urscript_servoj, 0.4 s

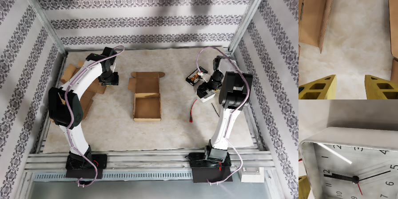R joints -11 125 94 -68 -7 -41, 368 -348 29, -13 15 -98, 49 -85 -20, 92. L joints -16 107 93 -64 -4 -18, 382 189 136, 22 1 -98, 0 -100 -1, 30. Camera -169 -28 936, 49 2 -87, -1 -100 -2
servoj([-0.1973, 2.1756, 1.6370, -1.1907, -0.1280, -0.7237]) # right
rq_move(2) # right
servoj([-0.2727, 1.8750, 1.6253, -1.1133, -0.0675, -0.3090]) # left
rq_move(173) # left

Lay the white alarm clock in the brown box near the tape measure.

servoj([-0.1376, 2.0823, 1.5034, -1.0066, -0.0022, -0.6561]) # right
rq_move(4) # right
